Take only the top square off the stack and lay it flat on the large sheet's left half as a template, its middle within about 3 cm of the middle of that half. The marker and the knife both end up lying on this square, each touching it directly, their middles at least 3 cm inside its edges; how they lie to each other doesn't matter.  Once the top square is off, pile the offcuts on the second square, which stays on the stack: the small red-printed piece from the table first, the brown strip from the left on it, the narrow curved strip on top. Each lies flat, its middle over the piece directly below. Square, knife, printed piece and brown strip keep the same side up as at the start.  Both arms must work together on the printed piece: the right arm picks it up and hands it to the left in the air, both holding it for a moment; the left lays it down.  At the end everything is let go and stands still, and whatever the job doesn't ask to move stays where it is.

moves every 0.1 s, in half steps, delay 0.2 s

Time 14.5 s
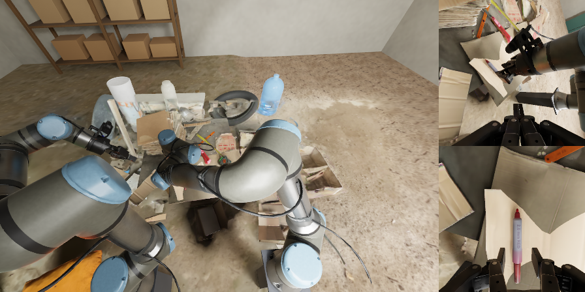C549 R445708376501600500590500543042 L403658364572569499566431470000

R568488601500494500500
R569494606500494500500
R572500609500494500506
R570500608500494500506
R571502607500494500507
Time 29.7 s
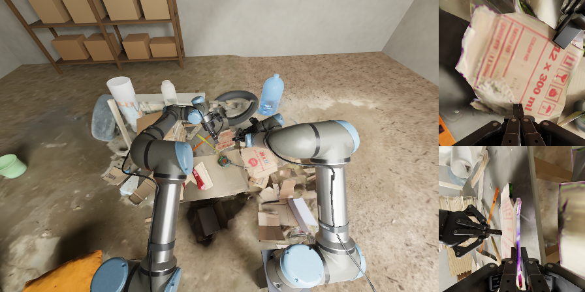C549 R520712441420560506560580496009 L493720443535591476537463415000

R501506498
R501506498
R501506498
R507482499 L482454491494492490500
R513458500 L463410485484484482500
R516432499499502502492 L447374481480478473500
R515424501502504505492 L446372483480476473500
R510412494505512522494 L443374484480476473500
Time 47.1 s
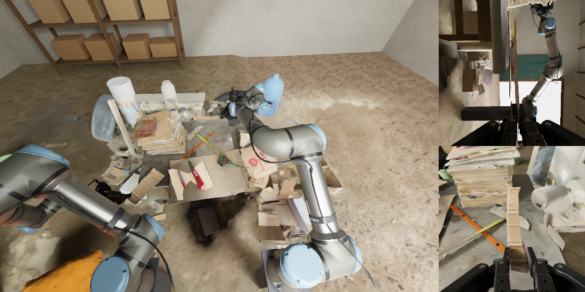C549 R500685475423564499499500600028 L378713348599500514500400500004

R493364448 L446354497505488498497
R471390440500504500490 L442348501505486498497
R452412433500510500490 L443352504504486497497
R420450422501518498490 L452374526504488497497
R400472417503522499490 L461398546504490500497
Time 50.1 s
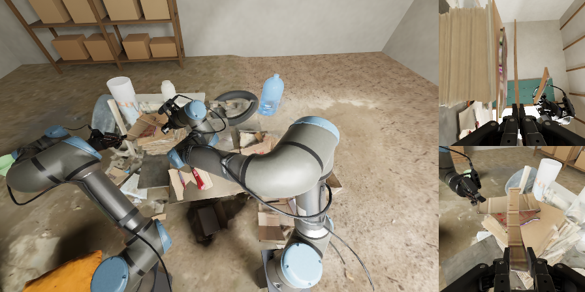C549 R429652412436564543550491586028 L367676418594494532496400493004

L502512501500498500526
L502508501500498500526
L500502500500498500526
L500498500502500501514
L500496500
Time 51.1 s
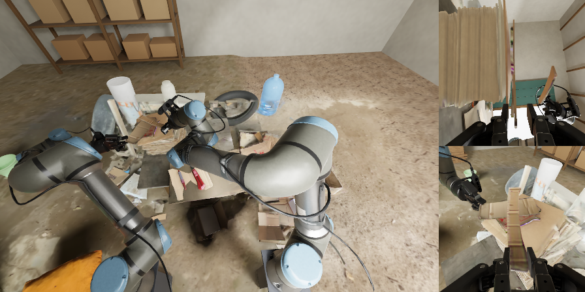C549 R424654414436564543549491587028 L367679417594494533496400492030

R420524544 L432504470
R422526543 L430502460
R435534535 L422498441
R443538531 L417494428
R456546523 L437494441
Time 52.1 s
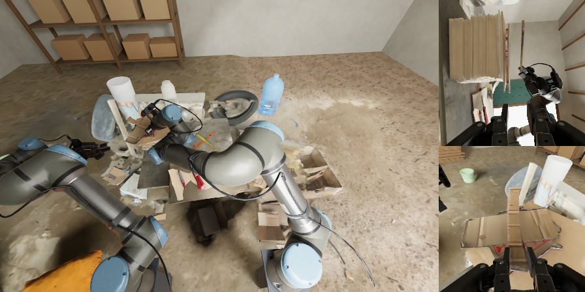C549 R400668428437564543549491587028 L345678402594494533496400492030

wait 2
R499510497
R501524494499498502490
R500532491
R501532494
R503526499
R502524501
R502514501500500500523
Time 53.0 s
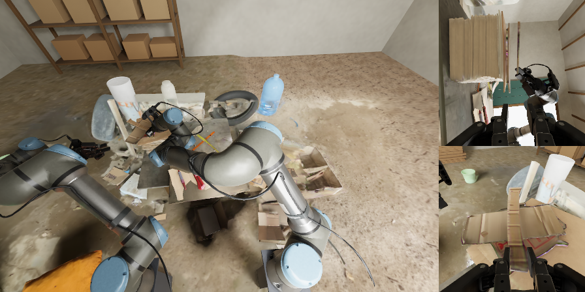C549 R400673427435564542549492587028 L345678402594494533496400492030

R500508500500500500523
R503502499500500500523
R502502501498500499513
hold
hold
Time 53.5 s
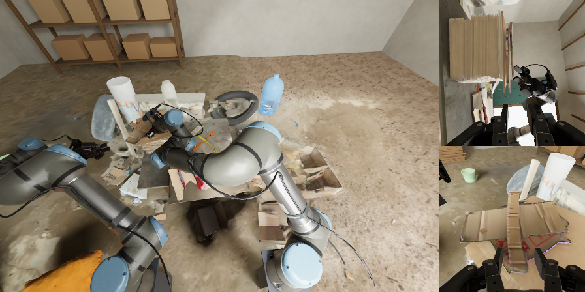C549 R400674426435564542549492587050 L345678402594494533496400492030

hold
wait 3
R507476494
R516452490
R540424477
R557416469
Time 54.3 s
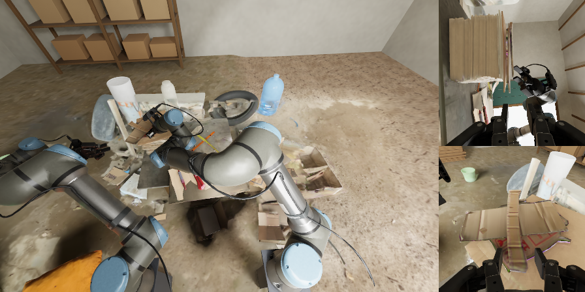C549 R402669426436564542549493587050 L345678402594494533496400492030

R577408459
R583406455
R589404452
R589404452
R557436467
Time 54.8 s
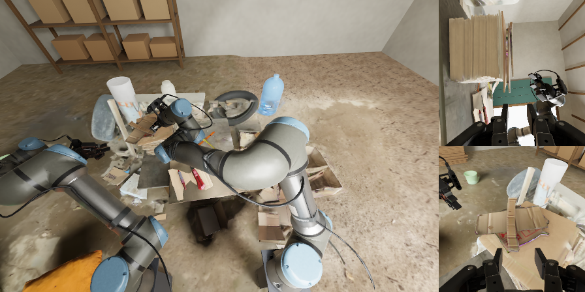C549 R419650416436564542549493587050 L345678402594494533496400492030

R527470486
hold
hold
hold
hold
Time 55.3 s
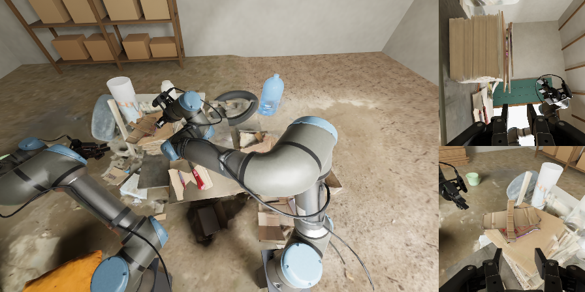C549 R424644414436564542549493587050 L345678402594494533496400492030

hold
hold
hold
hold
hold
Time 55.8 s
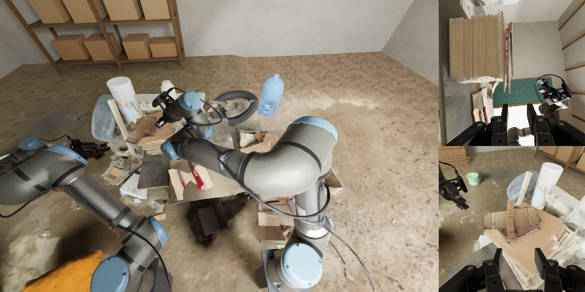C549 R424644414436564542549493587050 L345678402594494533496400492030

hold
hold
hold
hold
hold
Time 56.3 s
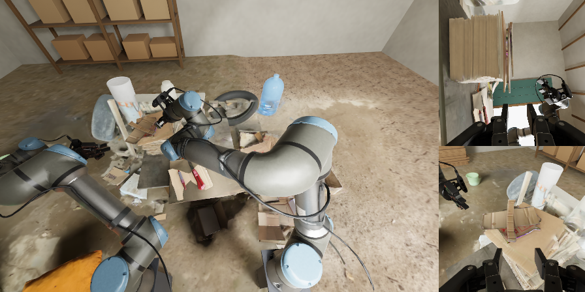C549 R424644414436564542549493587050 L345678402594494533496400492030

done
